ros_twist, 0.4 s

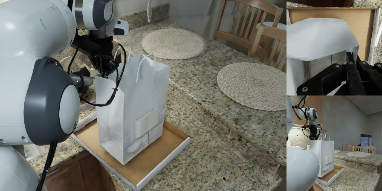R 401 354 335, -2 -1 -100, -10 100 -1, 4. Camera -9 -300 867, 52 58 -62, 74 -67 0

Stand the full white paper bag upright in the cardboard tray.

twist: {linear: {x: 0.000, y: -0.001, z: -0.024}, angular: {x: 0.00, y: 0.00, z: 0.00}}
gripper: {position: 0.000}
